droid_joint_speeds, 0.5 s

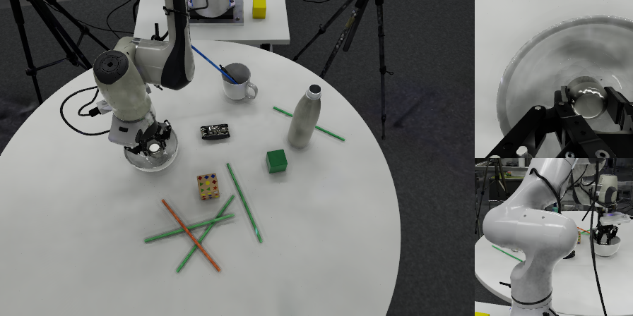R joints -14 41 2 -97 0 138 -43, 658 -147 48, 0 0 -100, -51 86 0, 43. Camera 1081 95 828, -45 0 -89, 1 100 -1

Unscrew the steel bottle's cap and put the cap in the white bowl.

[0.00, 0.06, 0.00, 0.02, 0.00, 0.04, 0.00, 0.72]
